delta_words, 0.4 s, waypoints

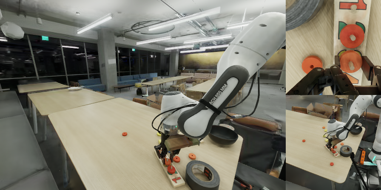R 117 455 468, 0 100 0, -96 0 -28, 36. Camera 488, 0 25 97, 100 1 0

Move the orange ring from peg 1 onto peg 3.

R left 1 down 6 away 2 tipaway 0 close 36
